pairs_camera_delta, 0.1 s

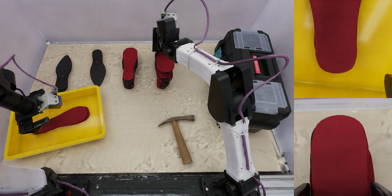R 80 -252 784, 0 -50 87, 100 1 0, 59. L -433 86 646, 15 42 90, 39 81 -44, 89. Camera 694, 0 -49 -87

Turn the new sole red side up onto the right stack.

R: position x=+0 y=+7 z=+12 rotation rx=-0.2 ry=-0.3 rz=+0.2 grip=-40 | L: position x=+0 y=+0 z=+0 rotation rx=+0.0 ry=+0.0 rz=-0.1 grip=+1
